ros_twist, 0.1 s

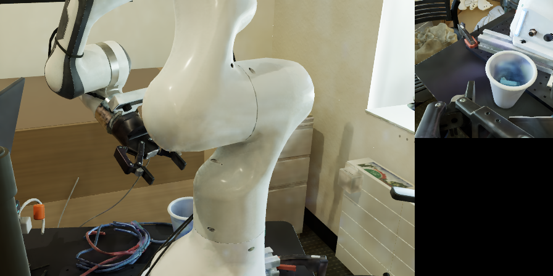R 253 103 158, -60 -62 -50, -71 70 -1, 88. Camera -556 61 563, 93 -4 -37, -5 -100 0

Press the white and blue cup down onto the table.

twist: {linear: {x: 0.000, y: 0.004, z: 0.003}, angular: {x: 0.00, y: 0.00, z: 0.00}}
gripper: {position: 0.088}
